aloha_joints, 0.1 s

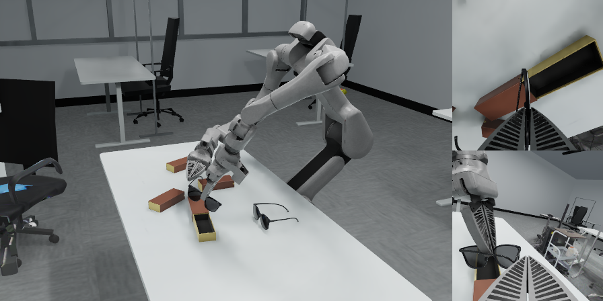R joints -45 -26 -33 -93 5 5 25, 555 104 151, 55 82 -17, 82 -49 29, 0. L joints -62 65 141 -108 93 -29 6, 529 211 112, 32 -37 -87, 69 72 -5, 5. Camera 983 1685 861, -32 -88 -34, -94 35 0
[-1.082, 1.133, 2.462, -1.882, 1.628, -0.500, 0.111, 0.04, -0.777, -0.458, -0.574, -1.622, 0.085, 0.086, 0.435, 0.00]

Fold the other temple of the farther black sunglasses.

[-1.082, 1.132, 2.462, -1.882, 1.628, -0.501, 0.111, 0.00, -0.806, -0.411, -0.627, -1.620, 0.029, 0.094, 0.376, 0.00]
